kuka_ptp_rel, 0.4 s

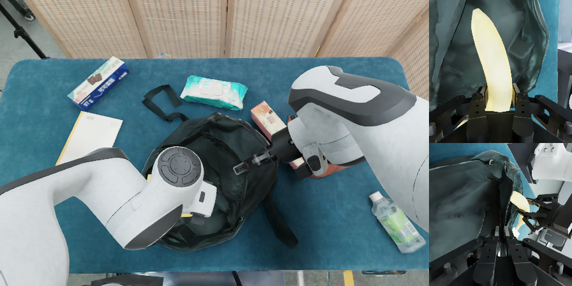R joints 5 3 -1 -143 54 113 65, 371 -57 169, -29 72 -63, -47 46 75, 6. L joints -27 -15 -3 -168 12 144 12, 268 121 105, -6 20 -98, -99 13 8, 34. Camera 165 -9 841, 37 4 -93, 9 -100 0

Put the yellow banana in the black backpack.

R: GRIP(0.3)
L: PTP_REL {A1 1.00, A2 9.15, A3 -0.29, A4 1.42, A5 2.22, A6 7.58, A7 -5.98}
L: GRIP(34.2)
